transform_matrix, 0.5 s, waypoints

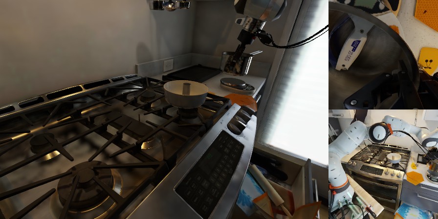R 727 -381 158, 26 8 -96, -56 82 -9, 8. Camera 163 409 333, 74 -49 -45, -53 -85 4
matrix: -0.783 -0.563 0.262 0.727 -0.565 0.822 0.079 -0.381 -0.260 -0.086 -0.962 0.158; gripper: 0.008

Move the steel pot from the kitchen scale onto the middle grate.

matrix: -0.788 -0.560 0.256 0.724 -0.564 0.823 0.067 -0.385 -0.249 -0.091 -0.964 0.175; gripper: 0.000
